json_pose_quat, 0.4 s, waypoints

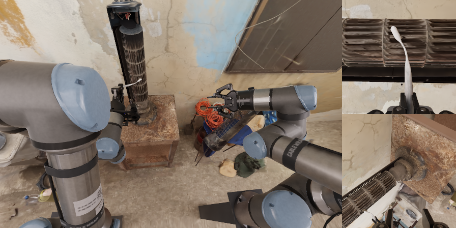R 408 -211 801, 42 69 -59, -76 -9 -65, 40. L 538 175 770, 100 -7 -5, -5 0 -100, 9. Camera 40 34 1303, 53 -12 -84, -10 -99 7
{"right": {"position": [0.408, -0.211, 0.801], "rotation": [0.452, -0.739, 0.499, 0.021], "gripper": 0.040}, "left": {"position": [0.538, 0.175, 0.770], "rotation": [0.468, -0.494, 0.531, -0.505], "gripper": 0.009}}

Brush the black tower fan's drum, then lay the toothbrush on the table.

{"right": {"position": [0.409, -0.211, 0.801], "rotation": [0.453, -0.739, 0.499, 0.021]}, "left": {"position": [0.534, 0.176, 0.676], "rotation": [0.468, -0.495, 0.530, -0.505], "gripper": 0.000}}
